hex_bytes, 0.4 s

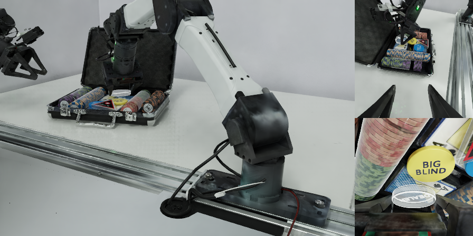R -166 264 1028, -19 85 49, -93 1 -36, 59. L -390 205 983, 82 57 -5, -6 0 -100, 62. Camera 318, 0 32 95, 100 -1 0

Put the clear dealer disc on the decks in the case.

8137F780D81380E8086EA80080080080080080059C
